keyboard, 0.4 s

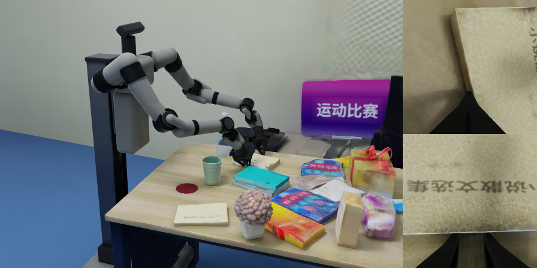R 206 827 1853, 30 88 38, 82 -3 -58, 24. L 298 825 1977, 15 78 -61, -68 -36 -63, 0. Camera 847, 0 34 94, 100 0 0

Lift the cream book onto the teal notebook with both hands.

R> a2 r33 s4 L> a1 r37 s3
